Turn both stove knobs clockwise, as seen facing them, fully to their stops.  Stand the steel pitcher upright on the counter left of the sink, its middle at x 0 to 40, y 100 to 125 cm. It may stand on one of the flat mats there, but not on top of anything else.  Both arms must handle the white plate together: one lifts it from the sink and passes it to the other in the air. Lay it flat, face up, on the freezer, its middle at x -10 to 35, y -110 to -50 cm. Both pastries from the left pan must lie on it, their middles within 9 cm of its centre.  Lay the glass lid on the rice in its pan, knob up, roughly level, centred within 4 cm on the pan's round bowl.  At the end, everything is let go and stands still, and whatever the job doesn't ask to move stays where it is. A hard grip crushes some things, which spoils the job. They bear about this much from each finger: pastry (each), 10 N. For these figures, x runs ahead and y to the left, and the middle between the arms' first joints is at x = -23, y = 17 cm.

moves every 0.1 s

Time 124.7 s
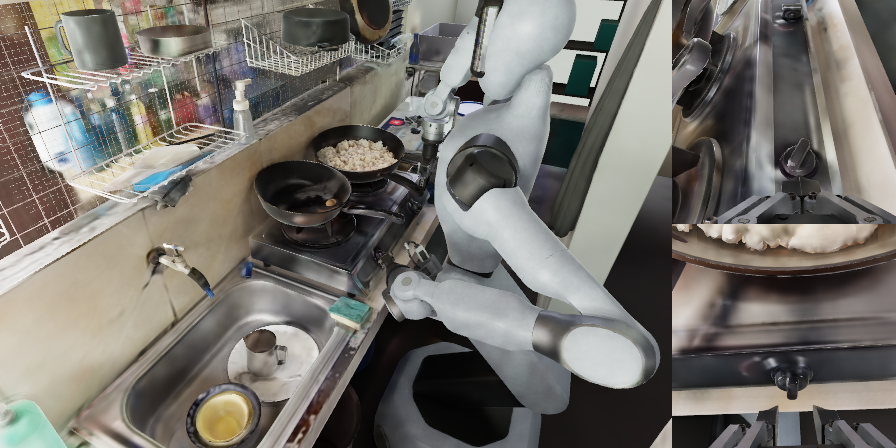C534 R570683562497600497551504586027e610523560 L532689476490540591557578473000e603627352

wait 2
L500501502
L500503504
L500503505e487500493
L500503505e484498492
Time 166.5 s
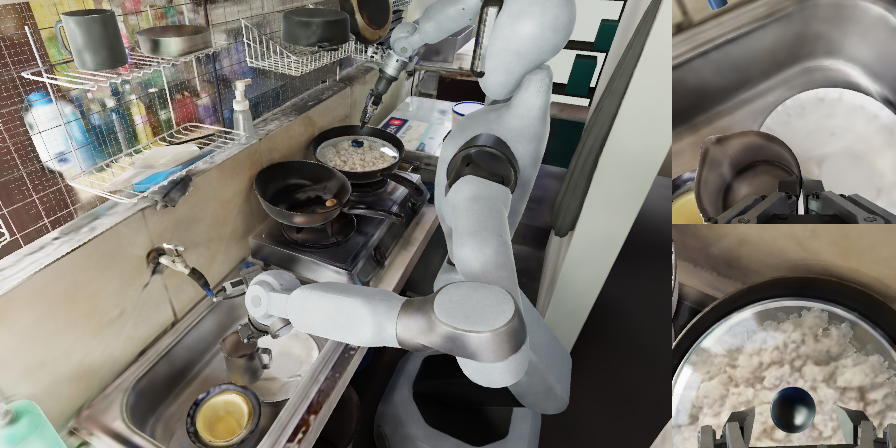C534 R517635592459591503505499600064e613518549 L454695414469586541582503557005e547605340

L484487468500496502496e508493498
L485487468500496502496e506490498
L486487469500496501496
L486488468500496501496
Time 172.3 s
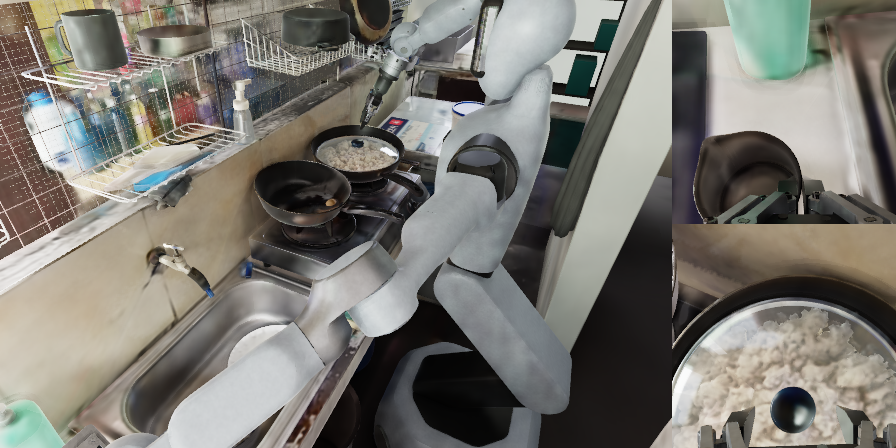C534 R517635592459591503505499600064e613518549 L409692330452584524550504586005e512600356

L500500500
hold
hold
L501501500500500500528
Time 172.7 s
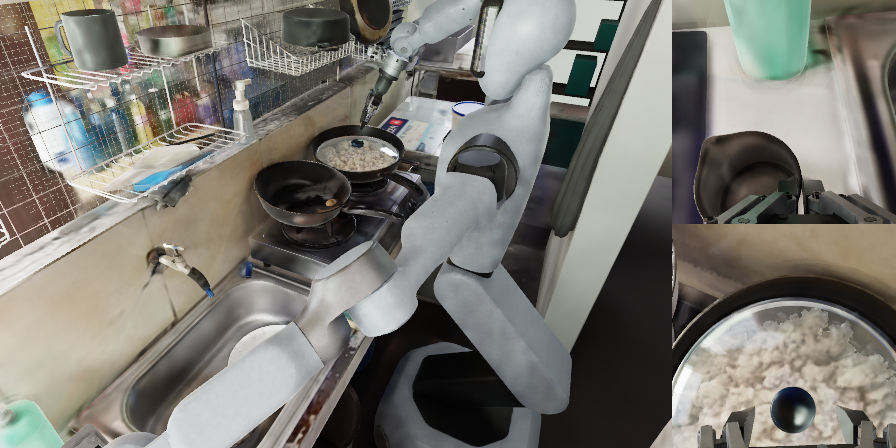C534 R517635592459591503505499600064e613518549 L409692330452584524550504587007e512600356

L501500500500500500528
L507488496500500500522
L513477492500500500506
L513470492
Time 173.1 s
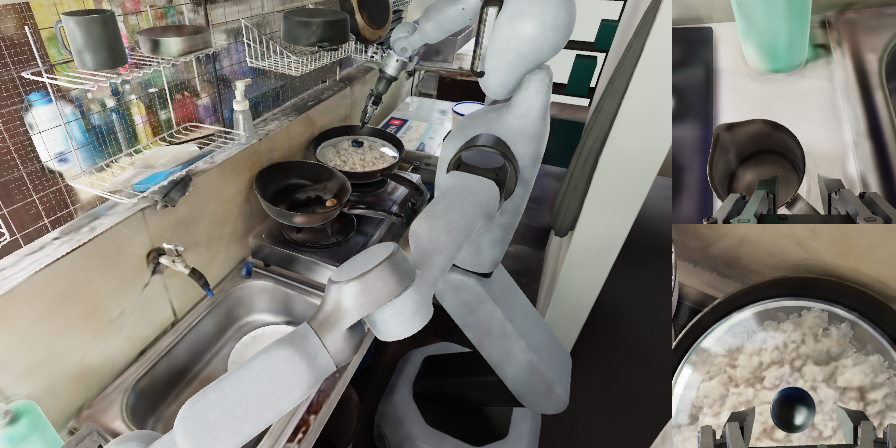C534 R517635592459591503505499600064e613518549 L413687327453585523550504587031e517598352

L511469496
L504480501
L498491503
L499499503
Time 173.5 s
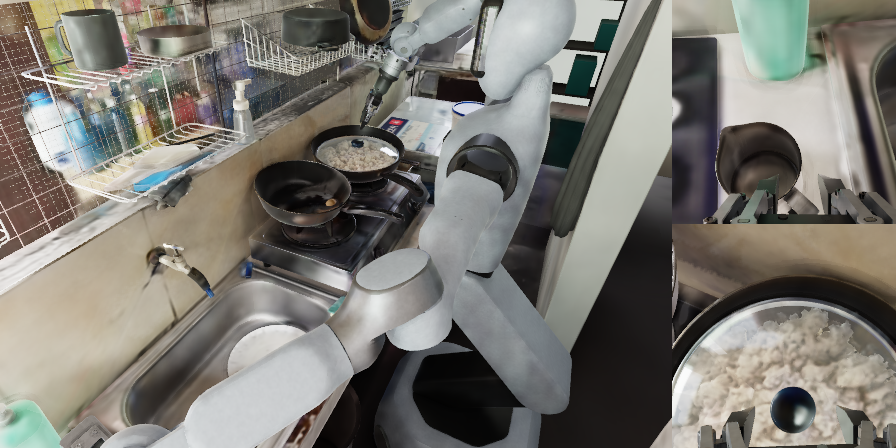C534 R517635592459591503505499600064e613518549 L415681326452584524550504587031e524598348

hold
hold
L507502513502503500500
L514504526503506500500
L518505532504508500500
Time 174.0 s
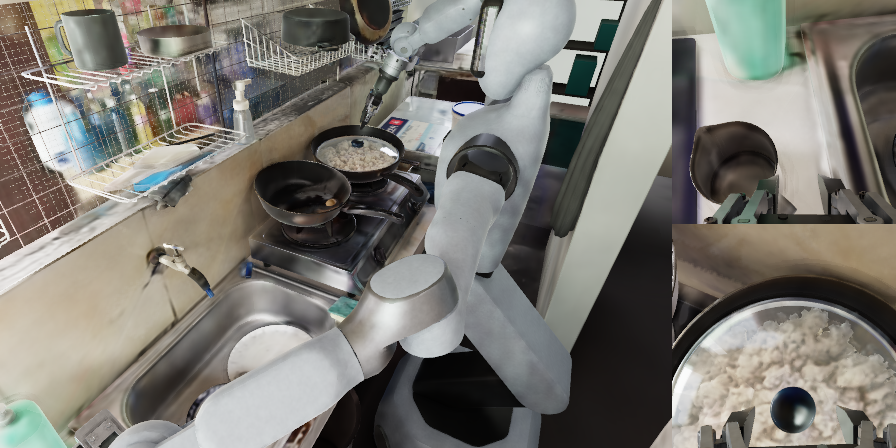C534 R517635592459591503505499600064e613518549 L419682332453584529554501584031e528599346

L516504535505508500500
L516504534505508500500
L517505533504508499500
L518505533504508499500
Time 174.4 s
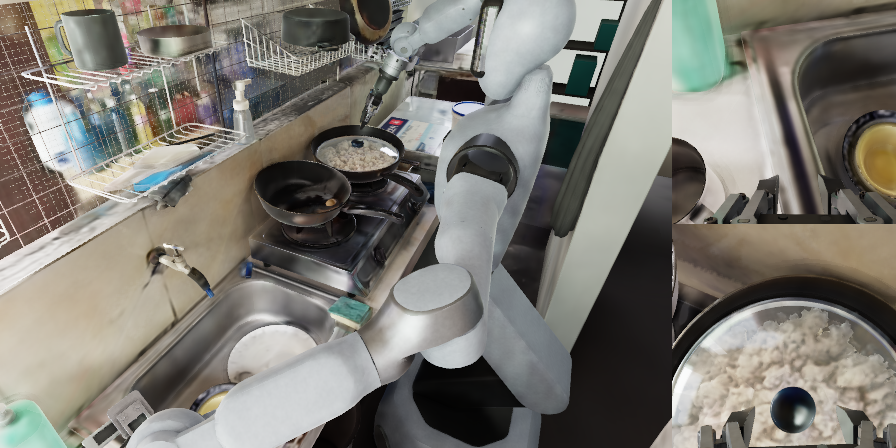C534 R517635592459591503505499600064e613518549 L426684345458582539563496577031e534600343

L517504533504508500500
L518506531504508500500
L519507532504508499500
L520509532504507497496
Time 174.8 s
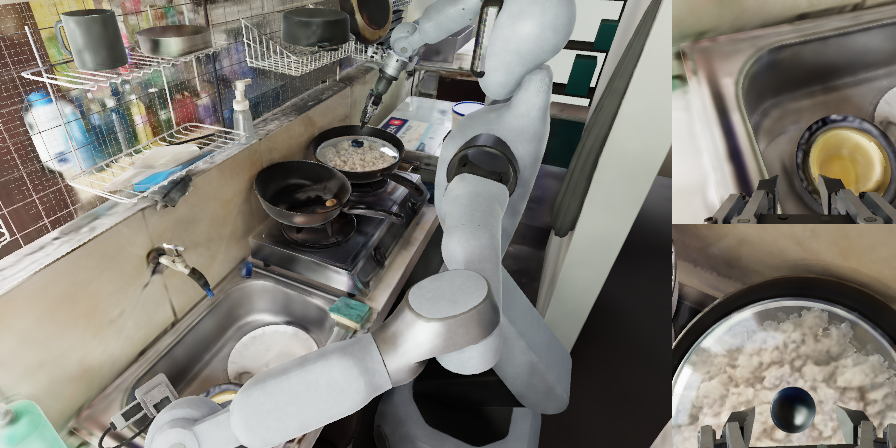C534 R517635592459591503505499600064e613518549 L433685358463580548571491570031e539601342

L520510531504506496500
L520512530504505496500
L520513528503504495500
L520515527503503493500
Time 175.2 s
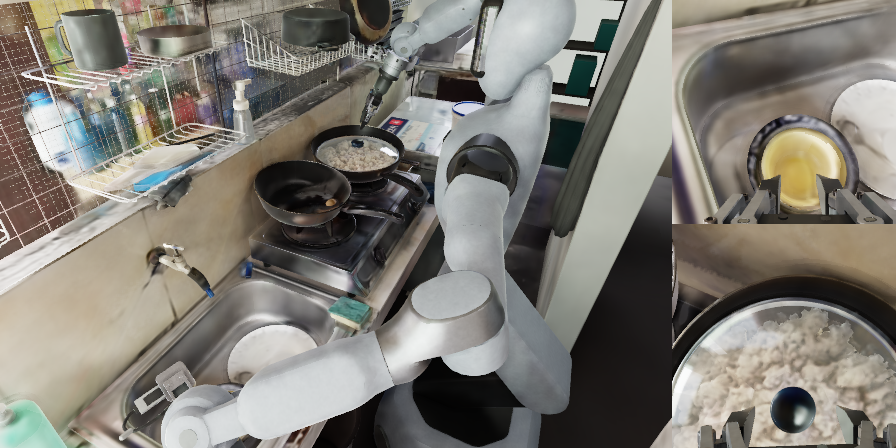C534 R517635592459591503505499600064e613518549 L440689369471579554575483564028e540601342

L519516528503503492500
L520519527502502491500
L520519527502502491500
L520521525501501490500
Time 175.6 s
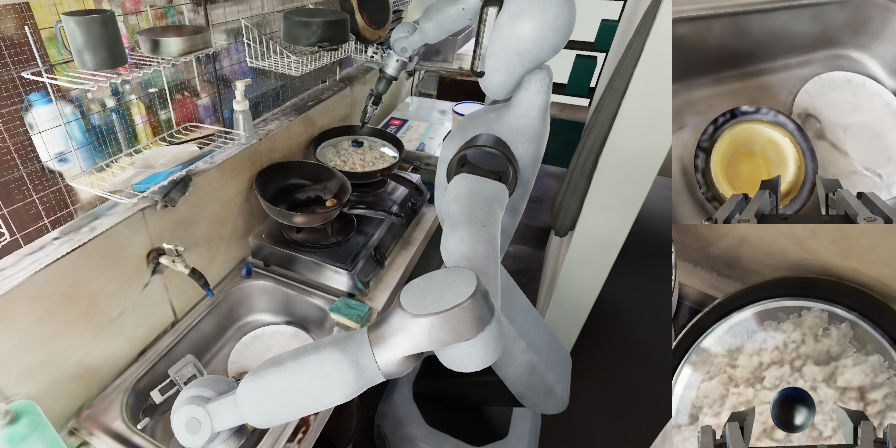C534 R517635592459591503505499600064e613518549 L447696380482580557574472562028e537600343

L520522523501500488500
L520523523501499487500
L520524521500498487500
L520525520500498486500
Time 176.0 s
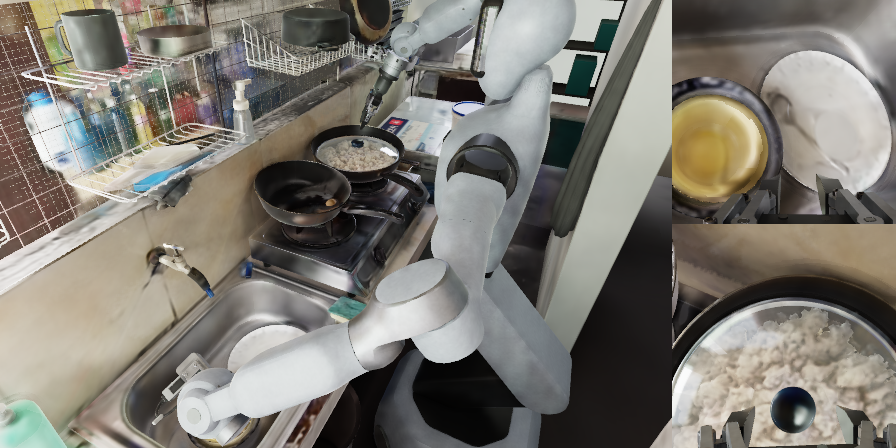C534 R517635592459591503505499600064e613518549 L454704390496581559566458563028e530599345

L520526519500498486500
L519527516499498486500
L520528515498497485500
L519528516498497485500
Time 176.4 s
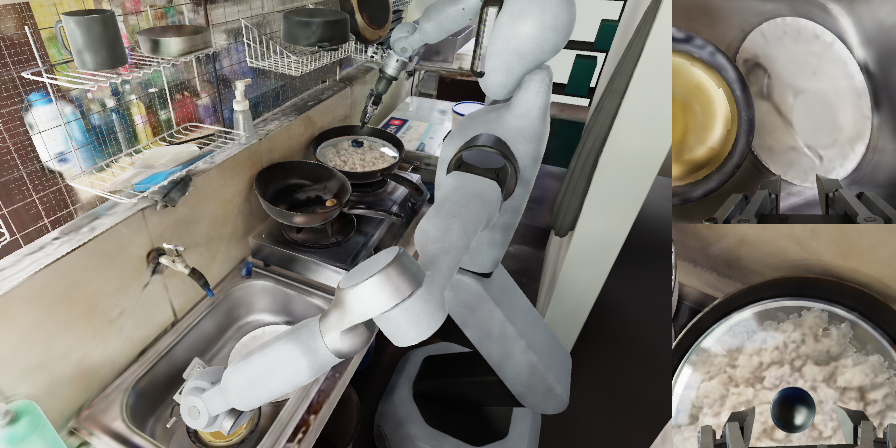C534 R517635592459591503505499600064e613518549 L461713399510580559553446565028e519599351

L519527516499497485500
L519527515499497485500
L520527514499497485500
L513517506499499492500
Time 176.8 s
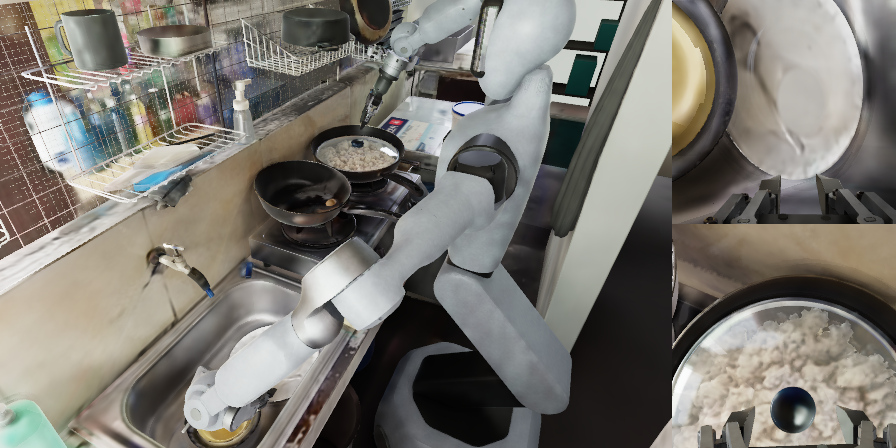C534 R517635592459591503505499600064e613518549 L468722406523577559539437567028e507601360

L510517503498499494500e481501518
L509518506499498493500e477503523
L511519505498500493500
L506512499499500497500
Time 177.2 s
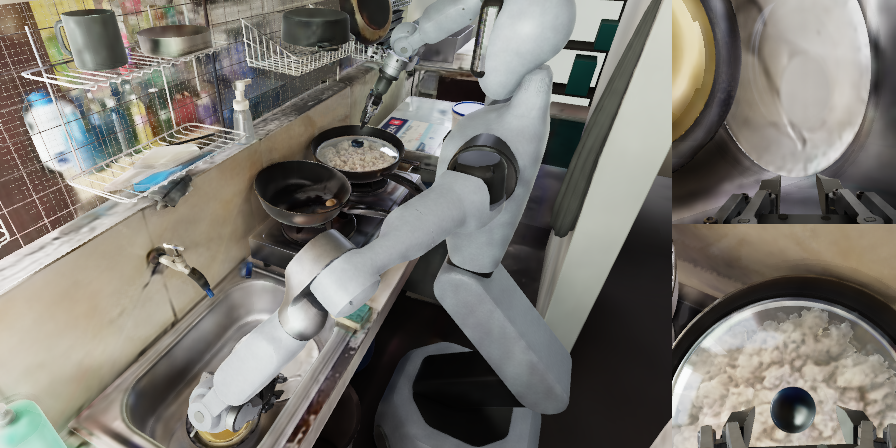C534 R517635592459591503505499600064e613518549 L471728409528575559533434568028e500603368

L505511499
L503511500e488501514
L503511501e486501517
L504510497
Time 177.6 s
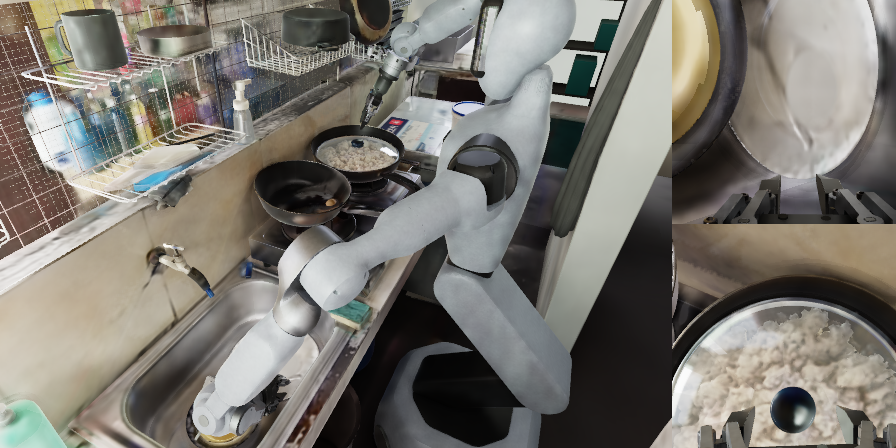C534 R517635592459591503505499600064e613518549 L472732410528575560533434568028e496604372

L503508497499500499500
L502507499
L501506500e492501512
L501506500e491501513
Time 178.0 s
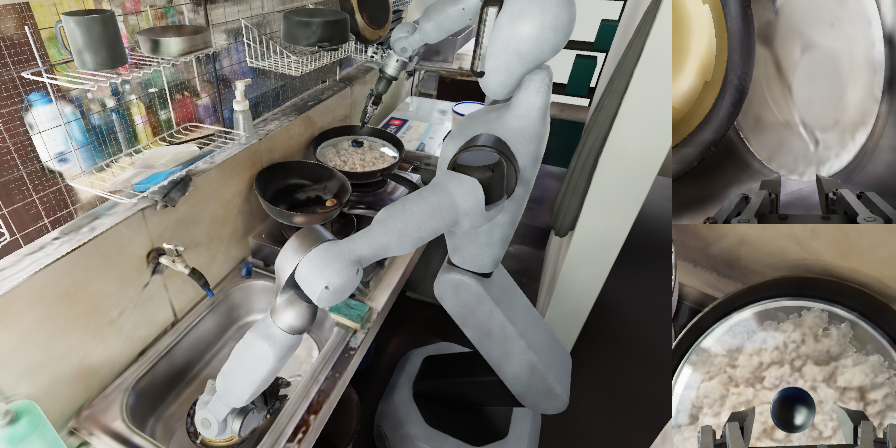C534 R517635592459591503505499600064e613518549 L472734411529575560532434568028e494606375

L503507497
L502504497
L501501499
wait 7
L501503500
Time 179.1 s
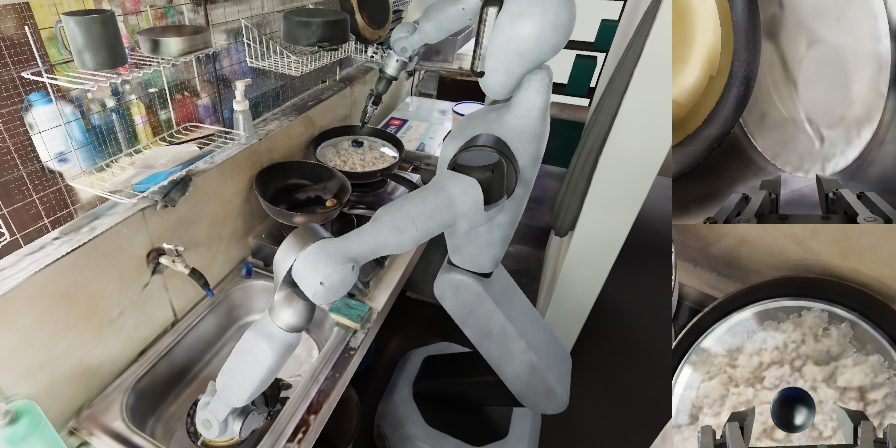C534 R517635592459591503505499600064e613518549 L473736410529575559532434568028e493607377

L501505500
L501507500
L499504501
L500504501e494501510
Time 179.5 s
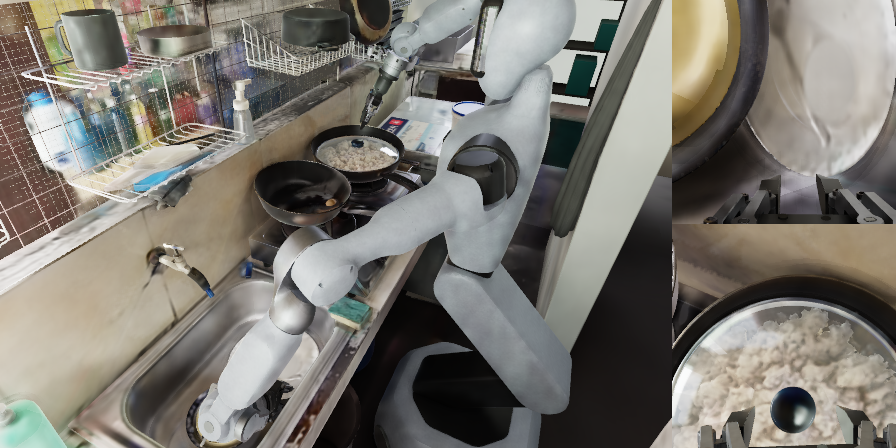C534 R517635592459591503505499600064e613518549 L473738411529575559532434568028e492608378

L500505502e493502512
L503506499499500499500
L501504498
L501504499
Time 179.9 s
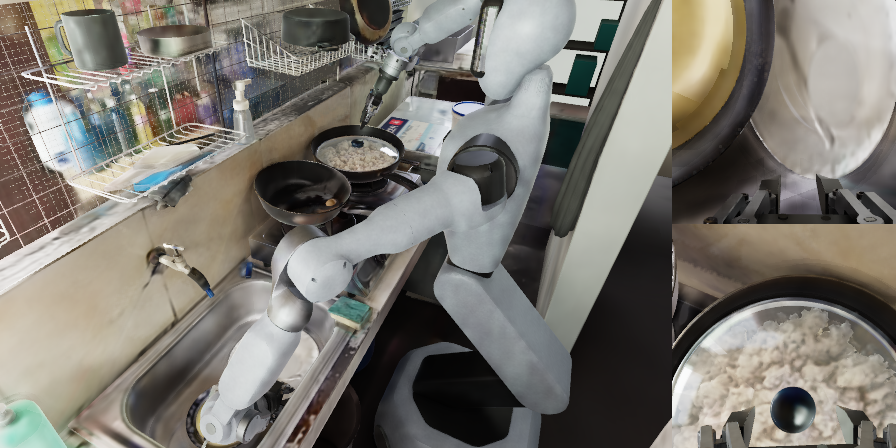C534 R517635592459591503505499600064e613518549 L474739411529575559531434568028e491609381

L501505501
L501506502e495504509
L500504501e495503510
L502505498
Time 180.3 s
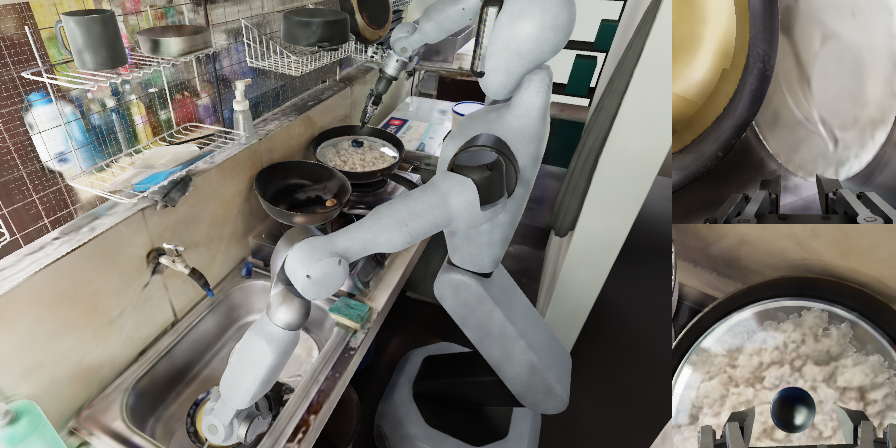C534 R517635592459591503505499600064e613518549 L474741411529575559531434568028e490611383

L500506498
L500504500
L499504501
L499505501
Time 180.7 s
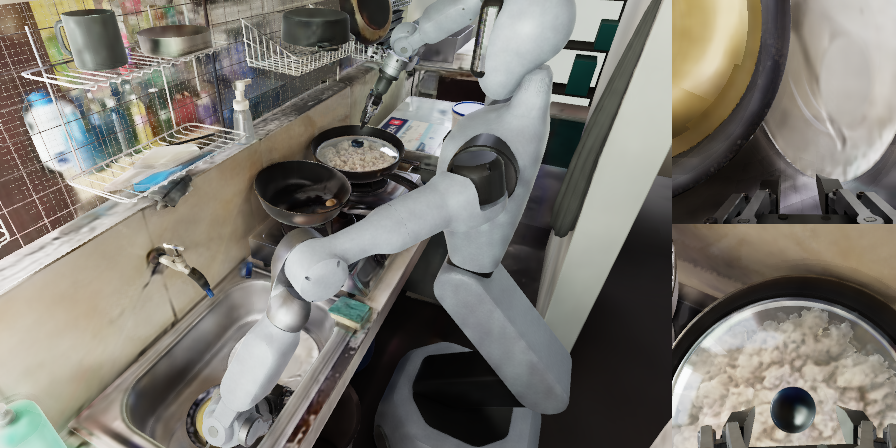C534 R517635592459591503505499600064e613518549 L474743411529575559531434569028e489613384

L500506501
L499506501e497505509
L500500500
L500500500500500500500
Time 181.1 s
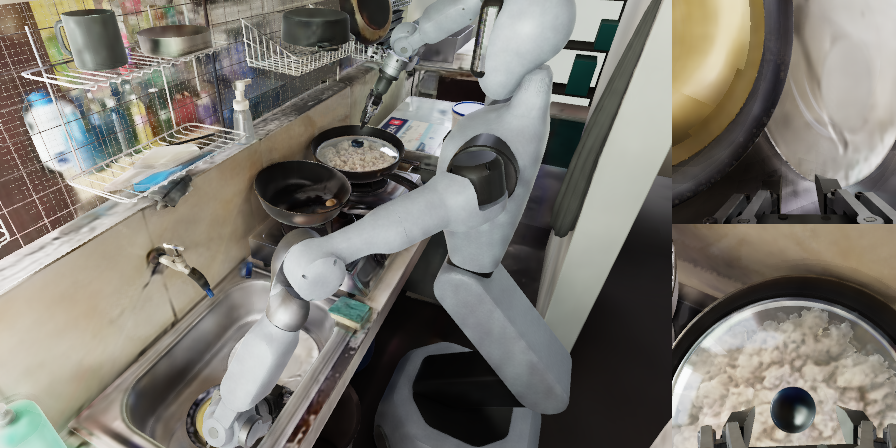C534 R517635592459591503505499600064e613518549 L474744412529575560531434568026e489614386

hold
hold
L492500507500492500500
L484499514500485500500
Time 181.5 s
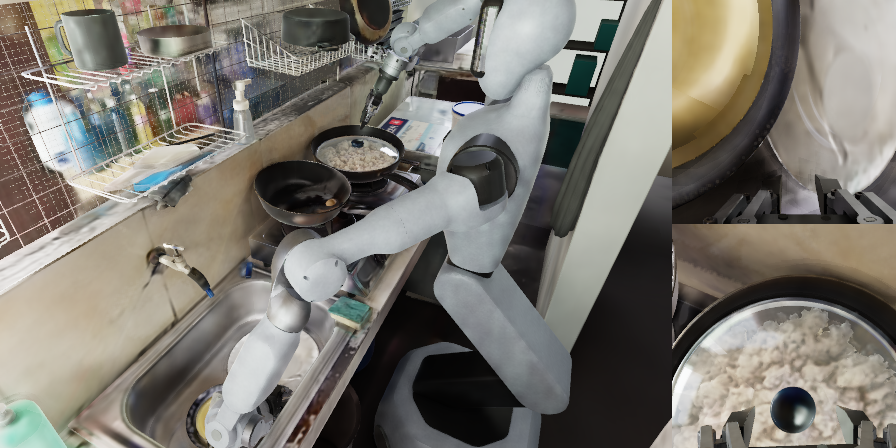C534 R517635592459591503505499600064e613518549 L471744413523575562525434570026e489613385

L482497516501483500500
L482494517503483499500
L484479518506483499500
L484466520509484499500
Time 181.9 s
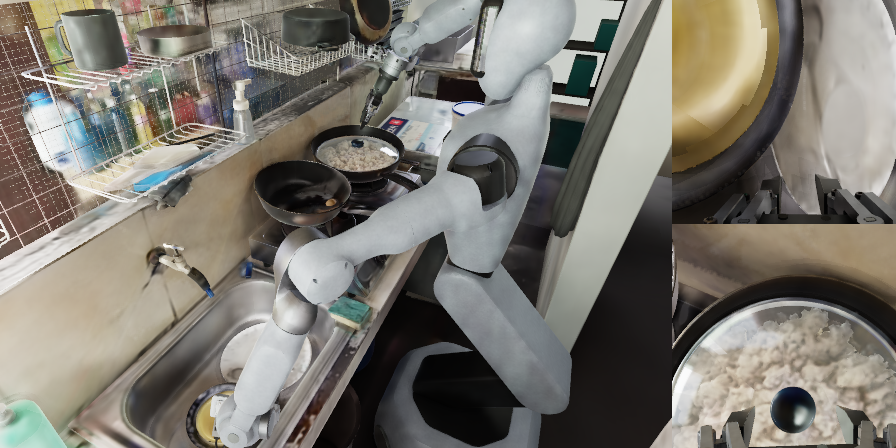C534 R517635592459591503505499600064e613518549 L463739419507572569506430571027e492608379

L484459519512485499500e509478483
L485459518512486500500e510480483
L488460514511486500500
L490459514512486500500
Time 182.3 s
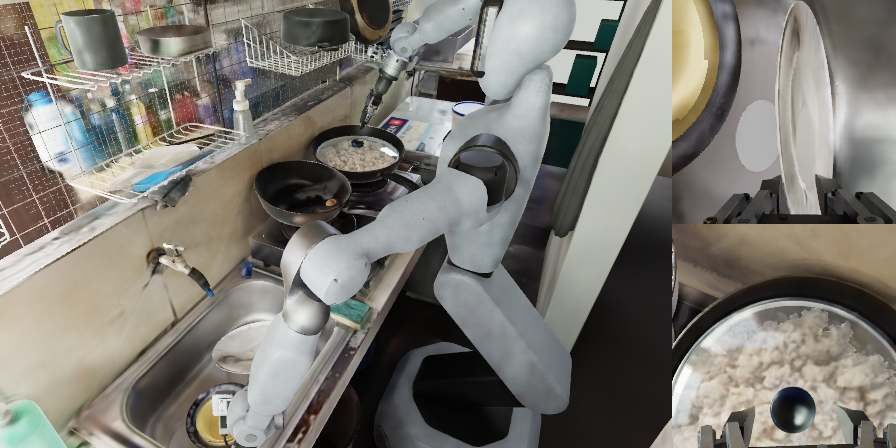C534 R517635592459591503505499600064e613518549 L458725424493561579493421561027e497601371

L494477515507492500500
L497496514503498500500
L498502513
L499502508
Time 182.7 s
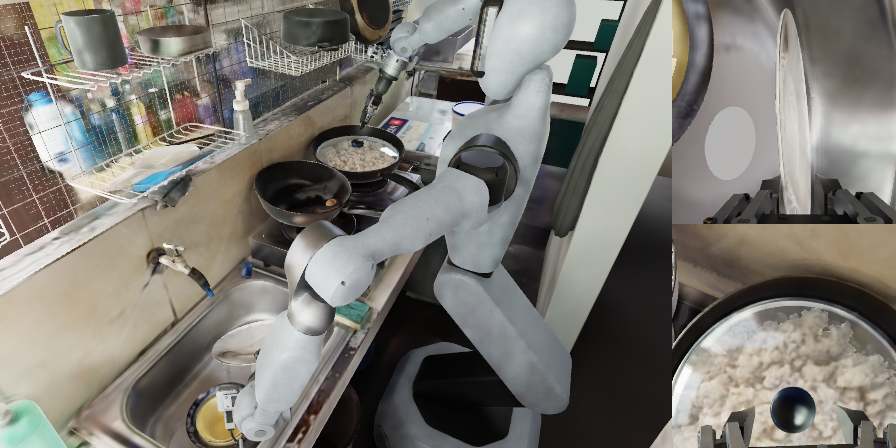C534 R517635592459591503505499600064e613518549 L456720429488556582489417555027e498600369

L498501506
L498502507
L498502508
L498502507
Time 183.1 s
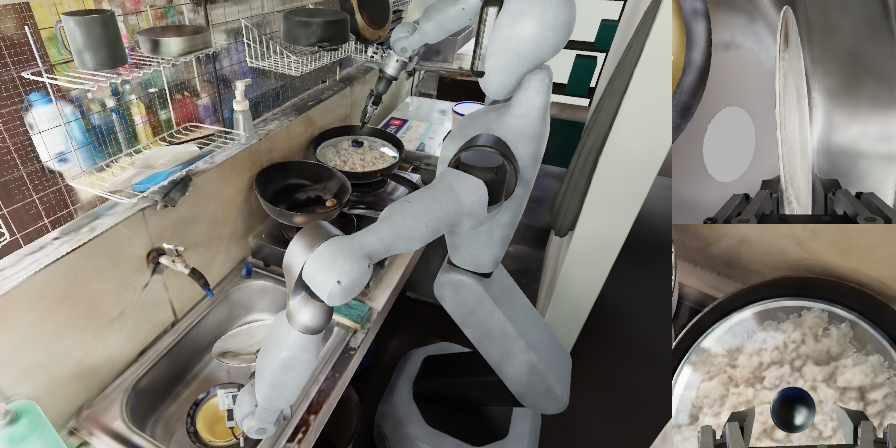C534 R517635592459591503505499600064e613518549 L456721431488556582489417555027e497600370

L498501507
L498500507
L498500505500500501472
L499499504500500501472
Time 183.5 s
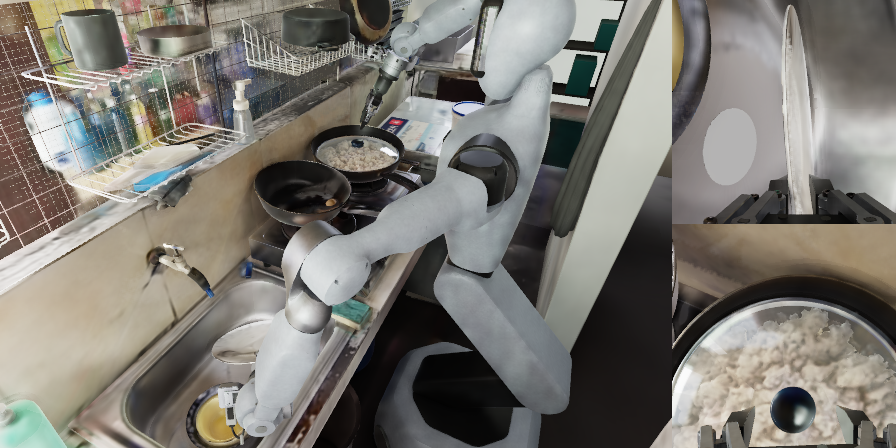C534 R517635592459591503505499600064e613518549 L456722432488557581490418556010e497601371

L499498504501500500483
L499497503
L499497503
L499497504
L499497503
L499498503
L499498503
L499498503
L499498503
L499498502
L499498502
L499498502
R502497496503495503500 L502491496
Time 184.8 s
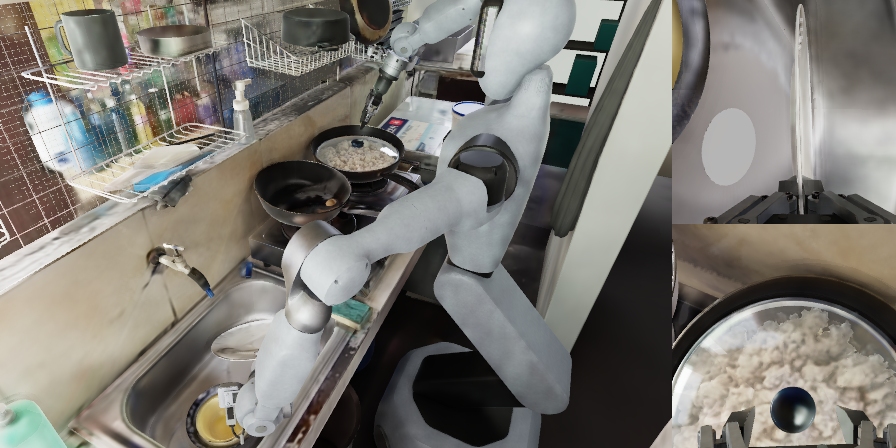C534 R517635592458591503504498600064e614517549 L456721432488556582490417555004e498600370

R505495491507490505500 L505483489
R507495489508489506500 L510480484500499500496
R507495488508489507500 L512481482500497501496
R508495488508489507500 L515476487502496502496
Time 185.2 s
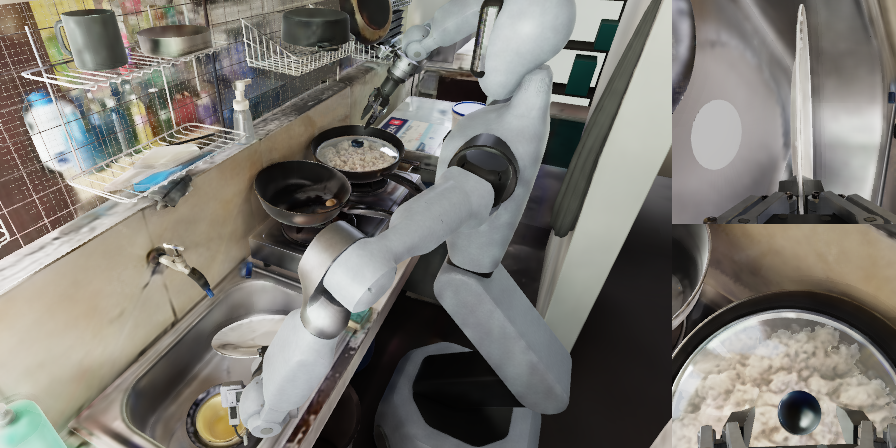C534 R519632588449586506488486598064e623517546 L459713427486555582490417554004e510597359

R508495488508488507500 L518474489503495502496
R508495488508488507500 L518472492504494502496
R508495488508489507500 L513467499507493503496
R507495488508489506496 L505458499507494505496
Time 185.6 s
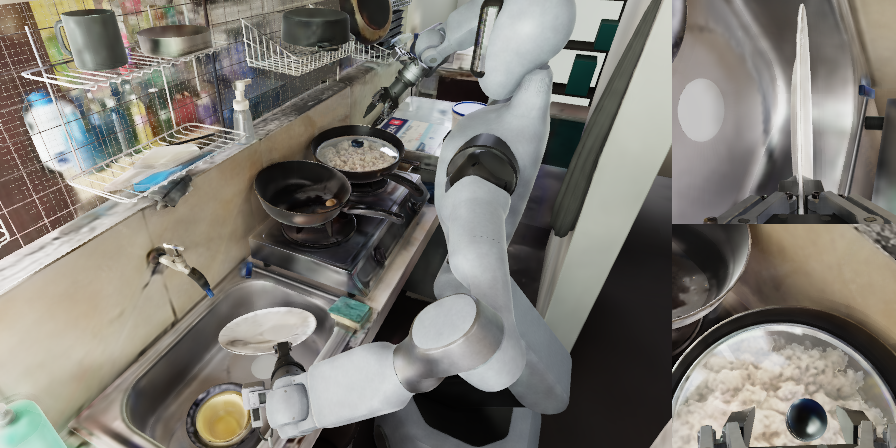C534 R521630583439579507473471592064e633518544 L467701424479551584488414549004e546609341

R507495488508489506500 L512465497504496504496e539492492
R507495489508489507500 L519472497503497503496e534486494
R508495489507489507500 L519472498503497503496
R507495489508489507500 L517471500504497503496
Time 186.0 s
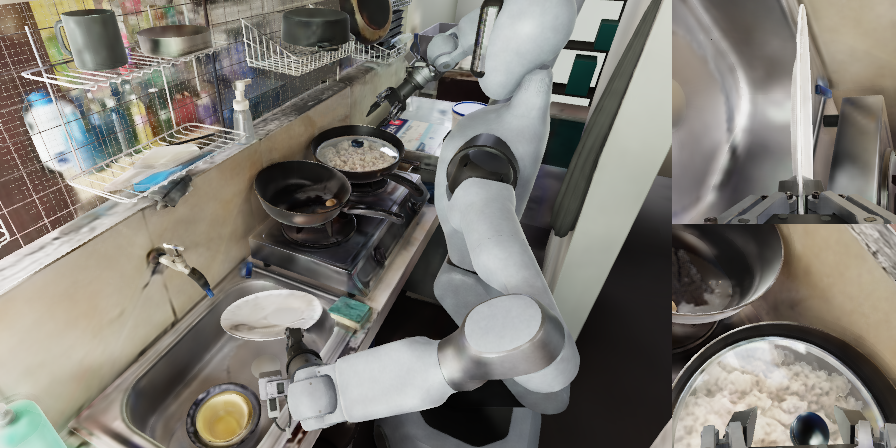C534 R524627578431572505461457582061e642520542 L473688423473544585491411544004e561605338

R506495489508489507500 L517471502504498503496e524482498
R506495488508489507500 L516470504504499503496e517475499
R506495489508489507500 L517471504504499503496
R506495488507489507500 L516471504504498503496
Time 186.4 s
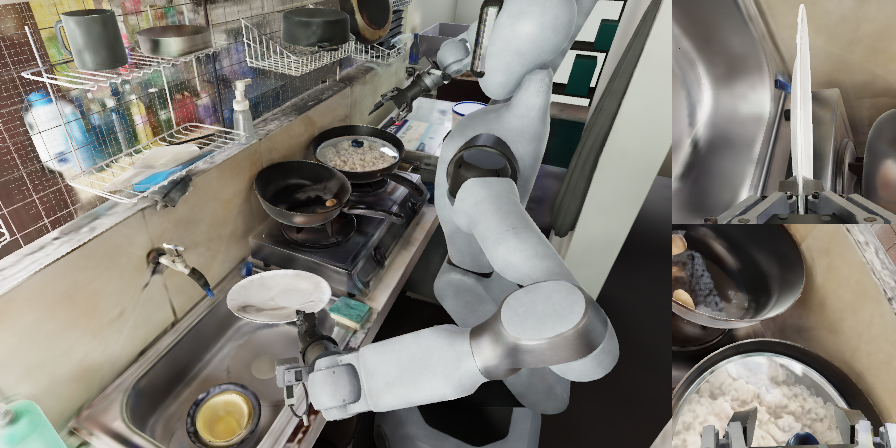C534 R526625573423564501453443568061e649523540 L479675425469537587495408538004e571599338

R505495488507490507500 L515470505504498503496e518478502
R504495488508489507495 L514470507505499504496e512475502
R504495487508489507495 L514472507504500504496
R504495488508489507500 L512472508504500503496
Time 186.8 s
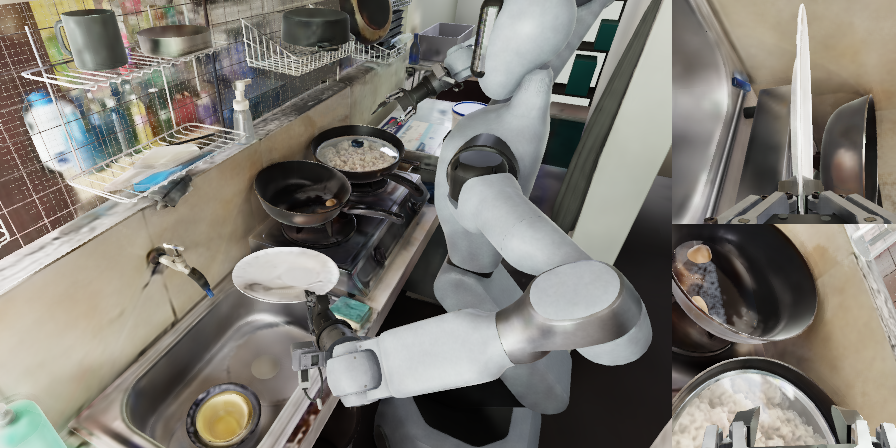C534 R528623568417556495449431551057e655527541 L484662428467529590501405531004e578593339

R503495487508489507500e522516509 L511470511505500504496
R502494487507489507500e524520512 L509470513505500505496
R501493487507489507500 L508471514505500505496e511491503
R501494488508489508500 L506470516506500505496e507492502
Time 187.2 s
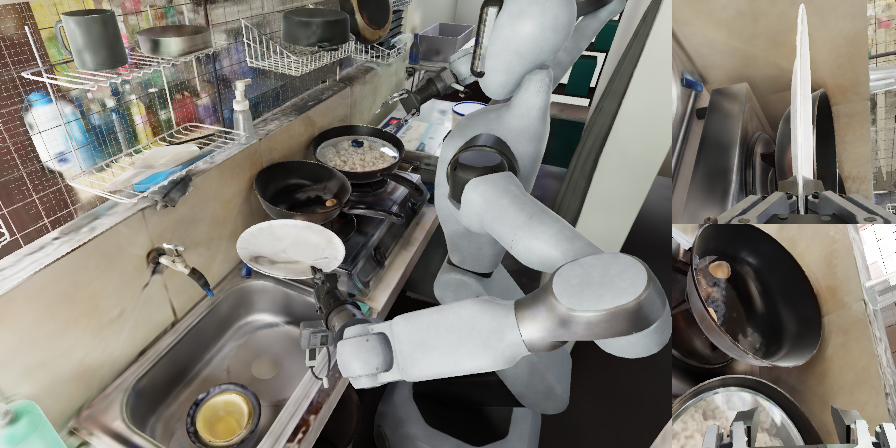C534 R529621562414549487450420533056e663533545 L488649433465519592508403524004e584592340

R501495486508489508500 L506472516506500504496
R500495485507489507500e521525515 L506472517505501505496
R500494486508489507500e521528516 L505472518505501505496
R499493486508489507500 L506474521506501504496
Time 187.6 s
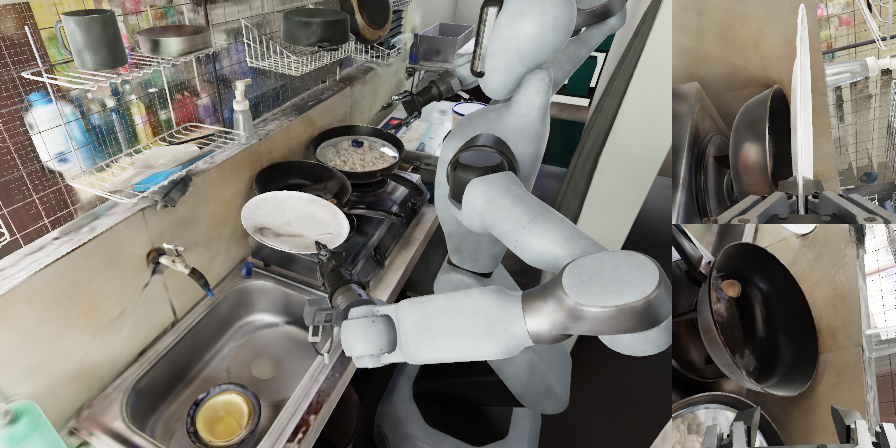C534 R530619557412543479453413517056e670542550 L490639440466511593514402517004e586591341

R498493486508489507500 L507476523505501504496
R498494486508489508500e512525517 L509479525505502503496
R497494486508489508500e512527519 L509481526505502503496
R496493486508488507500 L510485528504502502496
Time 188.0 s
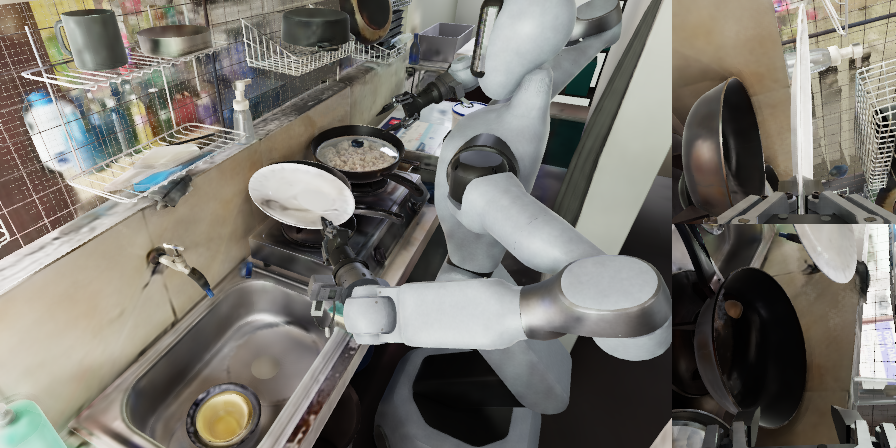C534 R529618549413537467462408496056e675552557 L494629451469501595521403508004e585593340

R496493487508488507500 L512487530503503501496
R496493487508489508500 L513490531503503500496
R496494486508489508500 L513493532503503500496
R496494485508489507500 L514495532503503500496
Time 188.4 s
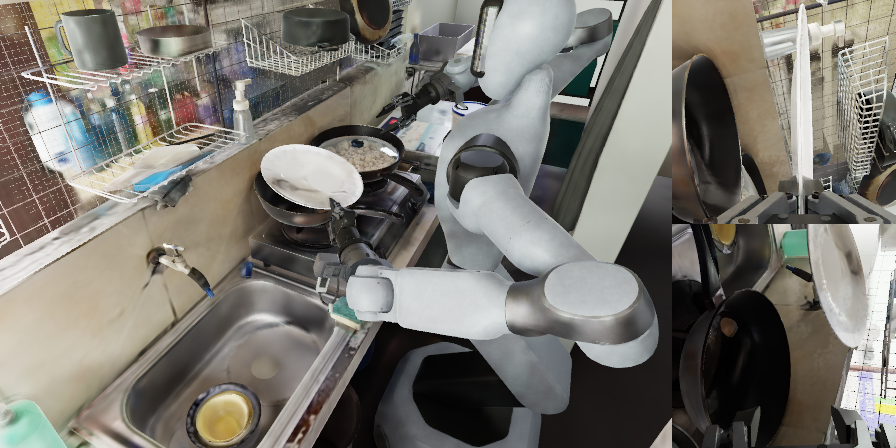C534 R528616542416533456474406478056e675560565 L499625463473497596523403503004e580595339

R496493486508489507500 L514496532503504499496
R496493486508489508500 L514497532502504499496
R496493486508489508500 L513497532502503499496
R496494487508489507500 L513496529502503499496
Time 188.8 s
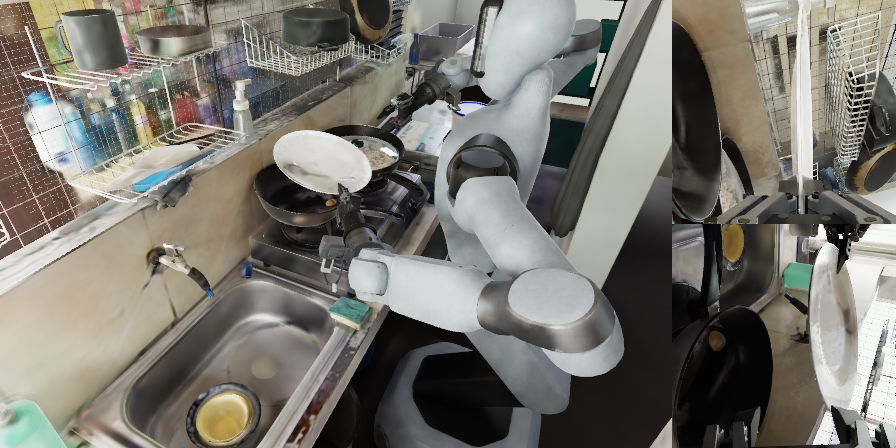C534 R527614536421531446489407464056e673567572 L504622476478494597523403499004e570598338

R496494490507491506500 L512497524502503499496e478508499
R497495492505494504500 L508499519e481507500
R499497496502497502500 L504500511
L504500509501501499496
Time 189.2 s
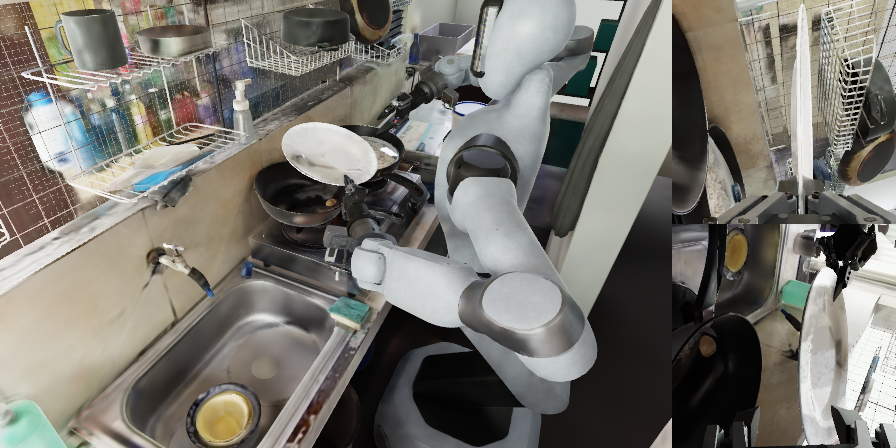C534 R527613533424530442496409458056e672571576 L507621483481492598523403496004e562600338

R499499501 L503501509
L504501509
Re498491498 L503501507500501499496
Re498489497 L502501506
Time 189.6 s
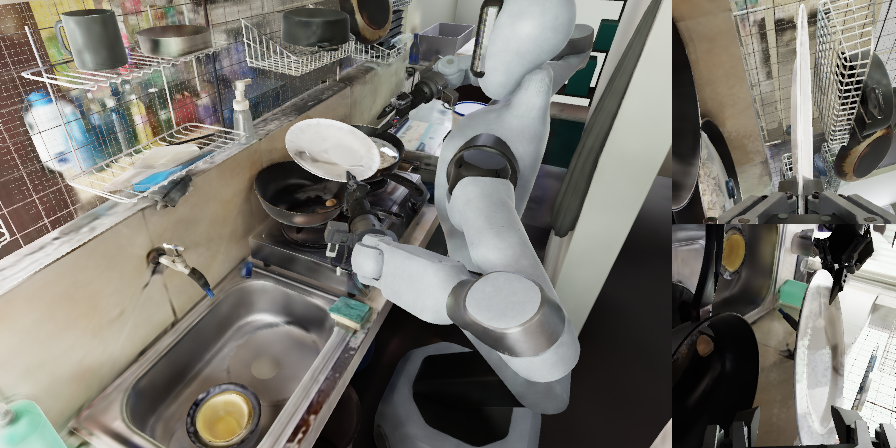C534 R527613533424530442496409458056e671570576 L509620487483491598523403495004e558600338

R500501502 L501502505
L500502504
L502502505
L502502505500500499496
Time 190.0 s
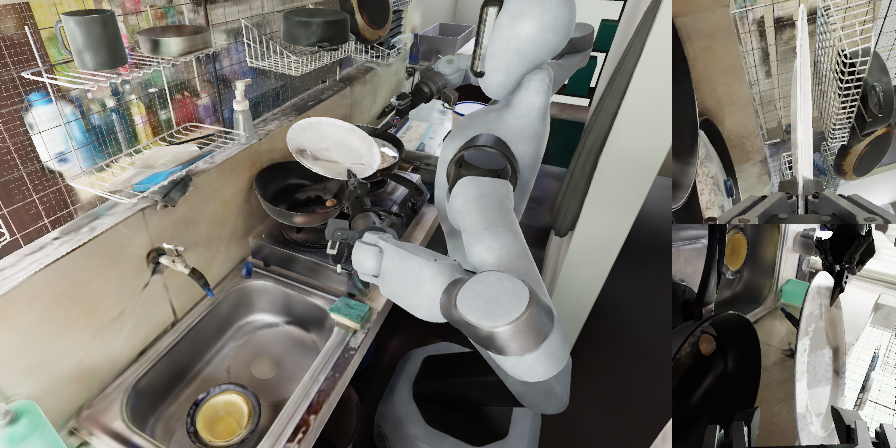C534 R527613533424530442496409458056e671569576 L510620489483491598523403495004e555600338

L501502503
Re497490497 L499502501
Re498491497 L499502500
L499503499
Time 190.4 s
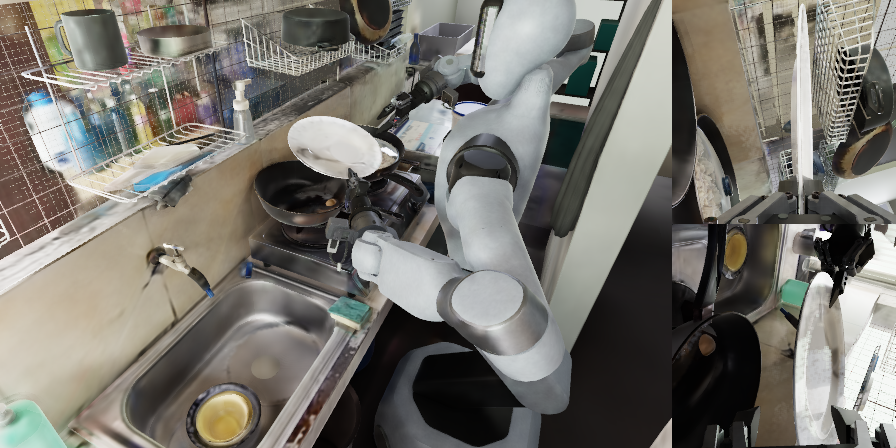C534 R527613533424530442496409458056e671567575 L510620489484490598522403494004e554600339

L499503499
L499503499
L499502500
hold
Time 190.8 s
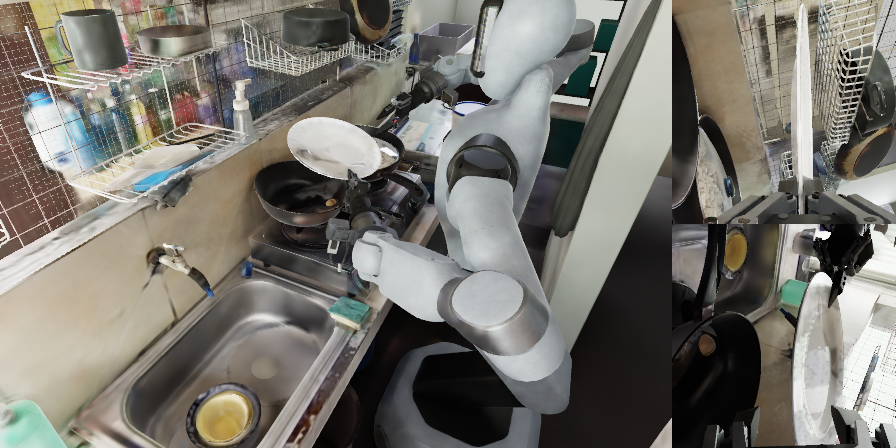C534 R527613533424530442496409458056e671567575 L510621489483491598522403495004e554600339

hold
hold
hold
hold
R495504495495497506489
